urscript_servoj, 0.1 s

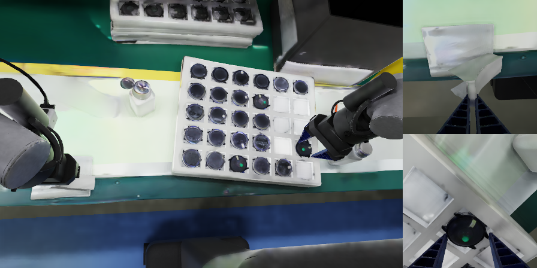R joints -44 -66 52 -114 -69 80 17, 286 -235 68, -1 0 -100, -78 -62 1, 52. L joints 21 100 1 -125 83 62 59, 207 402 121, 0 0 -100, -2 -100 0, 8. Camera 128 217 739, 28 -20 -94, -5 -98 19
servoj([-0.7741, -1.1477, 0.9119, -1.9962, -1.2062, 1.3952, 0.3006]) # right
rq_move(126) # right
servoj([0.3724, 1.7449, 0.0190, -2.1814, 1.4497, 1.0807, 1.0237]) # left
rq_move(234) # left

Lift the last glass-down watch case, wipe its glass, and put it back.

servoj([-0.7943, -1.1747, 0.8829, -2.0295, -1.2406, 1.4152, 0.3130]) # right
servoj([0.3632, 1.7120, -0.0113, -2.0799, 1.4642, 1.0701, 1.1202]) # left
rq_move(255) # left
